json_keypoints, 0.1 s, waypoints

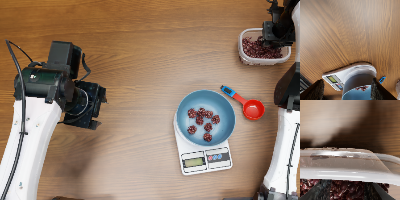R 506 -360 47, 2 1 -100, -8 -100 -2, 32. L 250 167 209, 8 -29 -95, 96 -25 15, 48. Camera 33 42 912, 33 0 -95, -4 -100 -1
{"right": {"points": [503.1, -361.3, 167.4, 508.0, -334.0, 47.8, 504.1, -385.4, 47.1]}, "left": {"points": [240.2, 202.3, 323.2, 282.2, 158.7, 214.2, 216.9, 175.4, 203.6]}}

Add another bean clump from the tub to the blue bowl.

{"right": {"points": [500.3, -361.0, 151.4, 502.1, -333.4, 31.8, 498.1, -385.6, 31.1]}, "left": {"points": [240.6, 200.2, 324.1, 282.8, 158.1, 214.5, 217.6, 174.7, 204.2]}}
